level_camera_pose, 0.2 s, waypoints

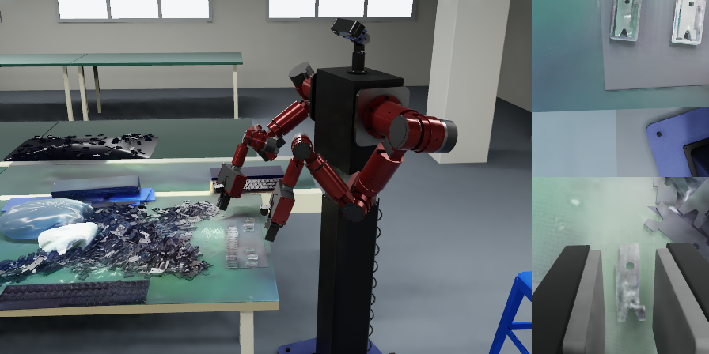R -164 812 1909, -34 93 -15, -40 0 92, 14. L 12 738 1536, -34 94 -1, -3 0 100, 70. Camera 855, 0 34 94, 100 0 0
R459703727466593485460500592014 L503684634466594499497500600070

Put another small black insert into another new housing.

R458707727466593485461500592014
